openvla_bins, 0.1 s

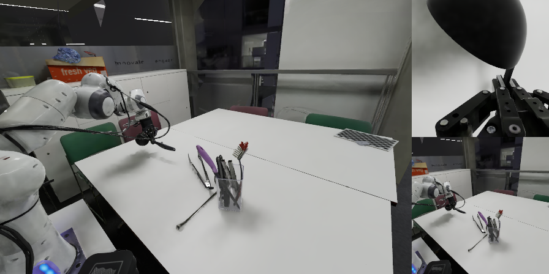R -349 33 1176, 25 94 25, 63 -35 69, 6. Camera 586, -6 -91 -42

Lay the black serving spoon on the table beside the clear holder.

128 131 130 128 128 128 0
